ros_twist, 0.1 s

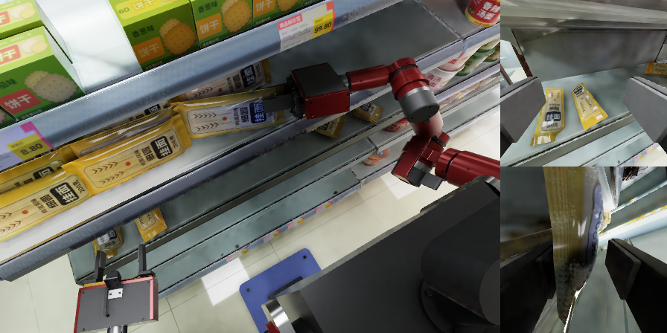R 426 -24 665, 34 93 -14, -81 36 46, 40. L 329 398 482, 94 -33 -10, -33 -94 -4, 78. Camera 103 194 1173, 37 -20 -91, -48 -88 0

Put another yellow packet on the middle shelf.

right_twist: {linear: {x: -0.038, y: -0.004, z: -0.003}, angular: {x: -0.03, y: 0.00, z: -0.03}}
right_gripper: {position: 0.015}
left_twist: {linear: {x: 0.000, y: 0.000, z: 0.000}, angular: {x: 0.00, y: 0.00, z: 0.00}}
left_gripper: {position: 0.078}
